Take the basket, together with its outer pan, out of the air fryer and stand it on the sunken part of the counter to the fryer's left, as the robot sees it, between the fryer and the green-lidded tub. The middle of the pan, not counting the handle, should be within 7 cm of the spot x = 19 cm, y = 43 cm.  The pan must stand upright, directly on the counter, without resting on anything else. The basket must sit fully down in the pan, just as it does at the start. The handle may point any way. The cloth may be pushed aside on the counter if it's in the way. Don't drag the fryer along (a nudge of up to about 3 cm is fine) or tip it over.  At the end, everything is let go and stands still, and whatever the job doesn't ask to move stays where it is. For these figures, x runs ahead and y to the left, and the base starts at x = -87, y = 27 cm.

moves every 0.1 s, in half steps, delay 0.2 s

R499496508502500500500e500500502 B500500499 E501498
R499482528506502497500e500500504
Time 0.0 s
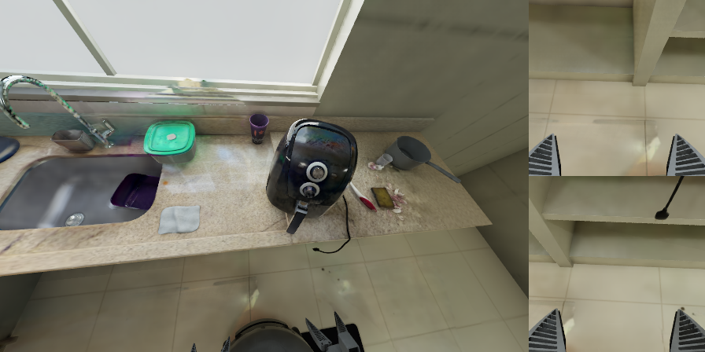C560 R582713201493586550599500513120e586609082 L471717184496587548599498512119e472609069 E500533

R495460558515504494500e497500510
R491436583523506493500e497502512
R491416602529508491500e496502516
R489396612533512492500e496502520
R489378615537516492500e495502524
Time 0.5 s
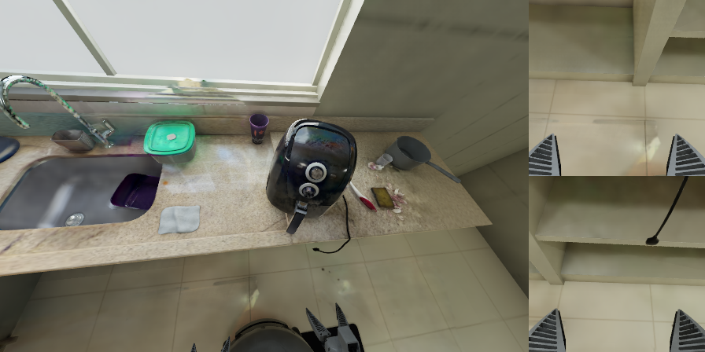C560 R581703215501579561599492509120e585609084 L471717184496587548599498512119e472609069 E500533

R493364612537518494500e495502526
R497358598537522496500e495502528
R499354584536526498500e495500526
R501360564534526502500e495500526
R505370549530526503500e497500526
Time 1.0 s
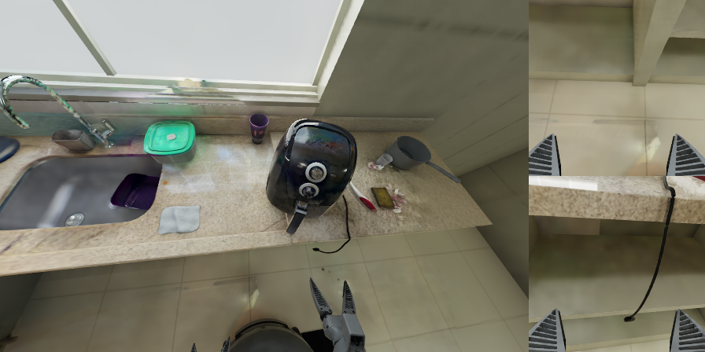C560 R580670240518556581598487487120e584609090 L471717185496587548599498512119e472609069 E500533

R507384531526528505500e497500524
R508400517521526506500e498500522
R509418507517522508500e498500518
R508438501513518508500e498500514
R504456498509514507500e499500512
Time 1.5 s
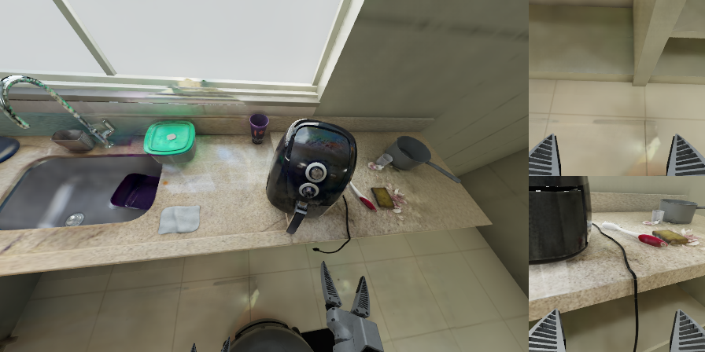C560 R582644246535540585593496463120e583609095 L471717185496587548599498512119e472609069 E500533

R502474498506508505500e499500508
R500488500e502500504
R498496502
hold
hold
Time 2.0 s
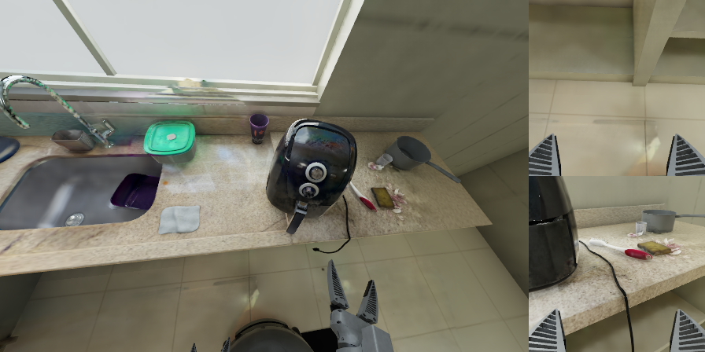C560 R583638245540537584590500457120e583609096 L471717185496587548599498512119e472609069 E500533

hold
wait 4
B505502505
B509504511
B513507516
B517509519
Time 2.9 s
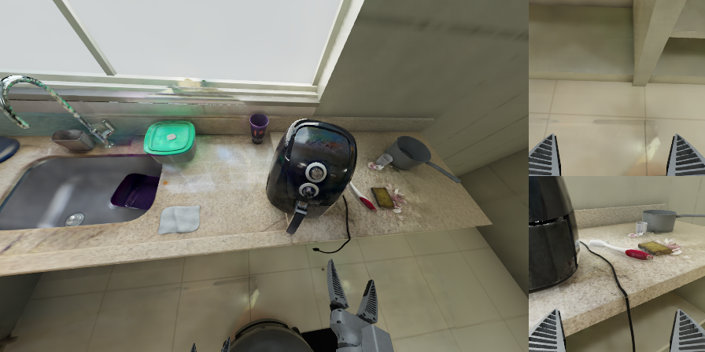C560 R582638246539537584590500457120e582609098 L470717185496587548599498512119e471609069 E500533

B518510520
B519510520
B519510520
B519510520
B519510520
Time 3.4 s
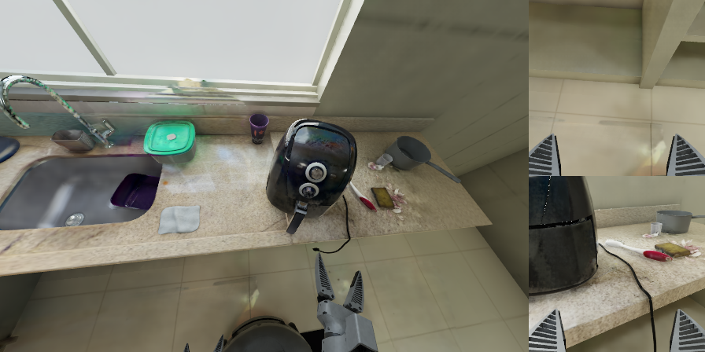C560 R572638252535537586592500462120e579609103 L463717186493587548599498517119e470609070 E500533

B519510520
B520511519
B520511520
B520511520
B520510520
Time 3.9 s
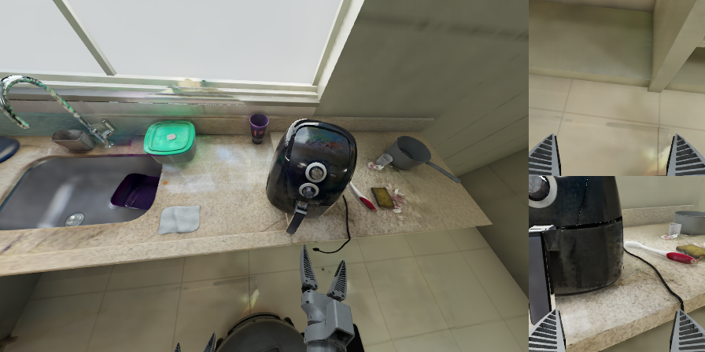C560 R560638259531537587594500466120e575609111 L454717187491587548598498522119e467609072 E500533

B519510520
B519510520
B519510519
B519510520
B515508514
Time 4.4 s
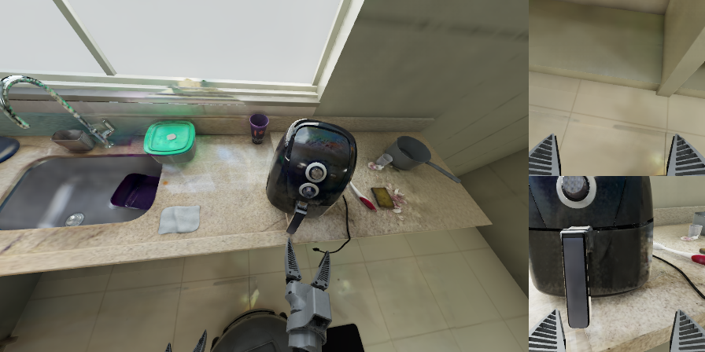C560 R548638265527537589596500471120e570609117 L446717188489587547596498526119e464609074 E500533

B511506509
B507504504
hold
hold
hold
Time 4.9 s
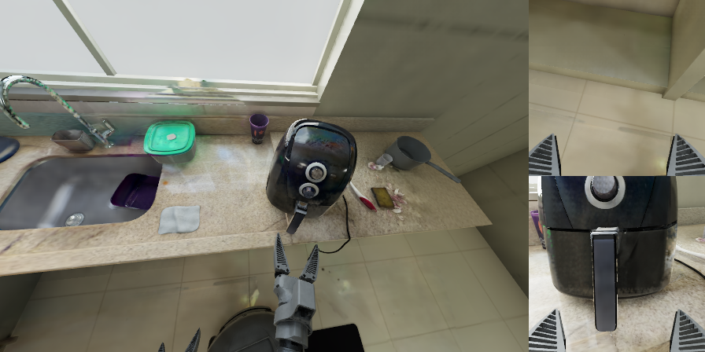C560 R542638268525537589596500473120e567609122 L441717189488587547596498529119e462609075 E500533

hold
R495506509493500502460
R492510521487502502460
R492510527484502504461e441484524
R489510524486500504486e439482518
R492510521486500504494
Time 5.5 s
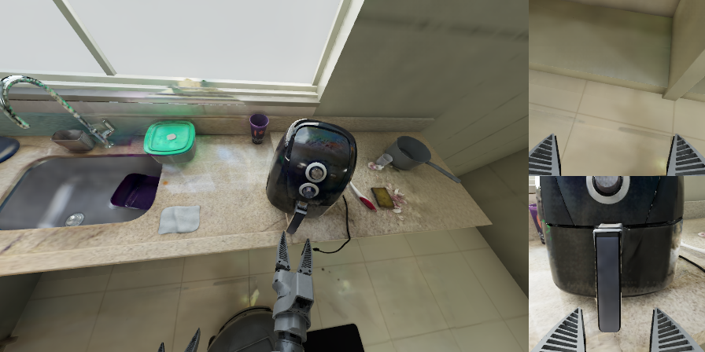C560 R541639271525544586596500472067e562608125 L441717189488587547596498529119e462609075 E500533

R499508525484500504500
R502506530484500504500
R502506530484502504500e445472538
R503506526484502504500e442468535
R494506521486500506500
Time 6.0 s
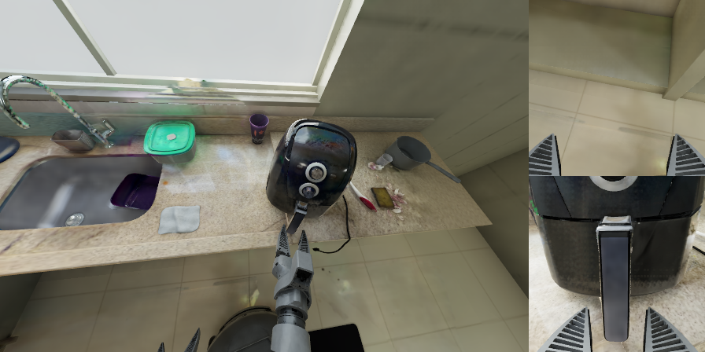C560 R542641278524555580596500471060e552604134 L441717189488587547596498529119e462609075 E500533

R500502523489498503500
R500504521489498503500
R501504519489500503500e472474533
R500502515493500502500e472476523
R497500512495500503500
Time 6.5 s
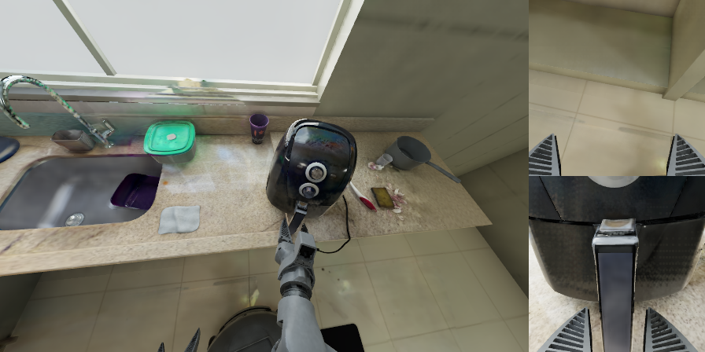C560 R542642283522564573596500471060e545598142 L441717189488587547596498529119e462609075 E500533

R504504509
R505504512496500499500
R504506509
R505504510496500501500
R506504508
